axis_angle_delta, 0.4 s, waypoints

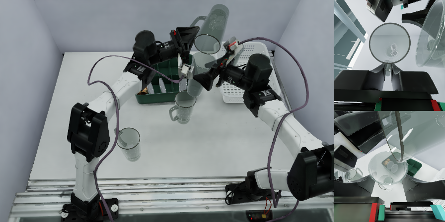R 367 -142 306, 68 73 -6, 72 -68 -14, 78. L 441 -123 413, 16 -97 17, 13 -15 -98, 13. Camera -181 50 928, 53 -7 -84, -12 -99 1

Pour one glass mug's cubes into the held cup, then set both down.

right position: -0.1 0.1 0.1; rotation: -0.59 0.42 -0.69 0.4; gripper: 7.5
left position: -0.6 -0.1 0.4; rotation: 0.20 -0.98 0.04 11.0; gripper: 0.0
